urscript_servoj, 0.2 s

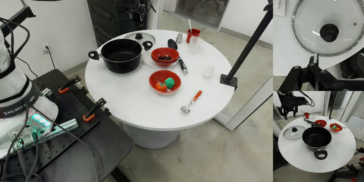R joints 16 50 0 -81 -2 148 1, 765 224 181, 27 8 -96, -28 96 0, 70. Camera 62 -456 574, 46 47 -76, 69 -73 -3
servoj([0.2750, 0.8726, 0.0077, -1.4220, -0.0307, 2.5870, 0.0194])
rq_move(52)

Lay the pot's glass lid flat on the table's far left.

servoj([0.2723, 0.8750, 0.0106, -1.4324, -0.0307, 2.5934, 0.0122])
